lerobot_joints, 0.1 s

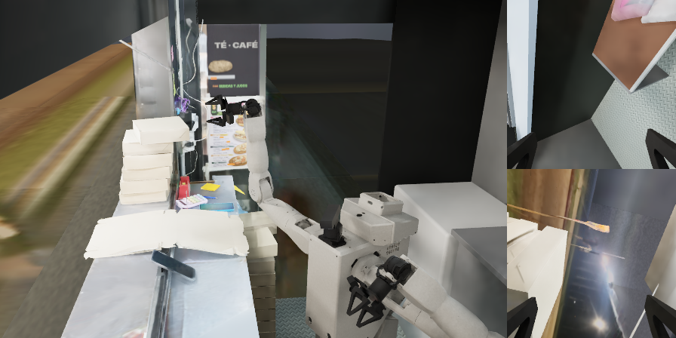R joints 7 -96 -91 83 21 11 89, 253 -706 493, 93 -35 -9, 16 18 97, 89. L joints -42 71 100 -153 5 47 90, 281 325 46, 79 -2 -61, -61 -5 -79, 89. Torso joints -590. Base. Head -52 9. Camera 1192 1174 980, -50 -79 -34, -85 53 0
{"right_j1.pos": 7.1, "right_j2.pos": -96.5, "right_j3.pos": -91.2, "right_j4.pos": 83.3, "right_j5.pos": 21.3, "right_j6.pos": 10.9, "right_j7.pos": 89.0, "right_grip.pos": 99, "left_j1.pos": -42.4, "left_j2.pos": 71.1, "left_j3.pos": 99.8, "left_j4.pos": -153.3, "left_j5.pos": 5.0, "left_j6.pos": 47.5, "left_j7.pos": 90.3, "left_grip.pos": 99, "t1.pos": -590.0, "forward.pos": 0.0, "left.pos": 0.0, "turn_left.pos": 0.0, "pan.pos": -52.2, "tilt.pos": 9.1}

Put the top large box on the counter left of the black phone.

{"right_j1.pos": 3.4, "right_j2.pos": -95.9, "right_j3.pos": -88.1, "right_j4.pos": 79.7, "right_j5.pos": 20.0, "right_j6.pos": 13.8, "right_j7.pos": 89.0, "right_grip.pos": 99, "left_j1.pos": -42.4, "left_j2.pos": 71.1, "left_j3.pos": 99.8, "left_j4.pos": -153.3, "left_j5.pos": 5.0, "left_j6.pos": 47.5, "left_j7.pos": 90.3, "left_grip.pos": 99, "t1.pos": -590.0, "forward.pos": -0.1, "left.pos": 0.0, "turn_left.pos": 0.0, "pan.pos": -52.2, "tilt.pos": 9.1}
